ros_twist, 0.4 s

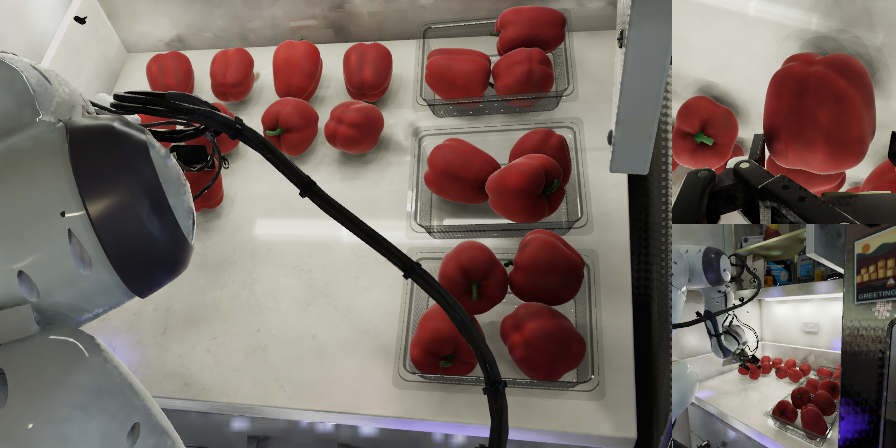R 644 195 60, 55 -29 -78, 6 95 -31, 87. Camera -34 -200 848, 57 18 -80, 1 -98 -21

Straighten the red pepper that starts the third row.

twist: {linear: {x: -0.023, y: 0.038, z: 0.053}, angular: {x: 0.40, y: 0.12, z: -0.56}}
gripper: {position: 0.087}
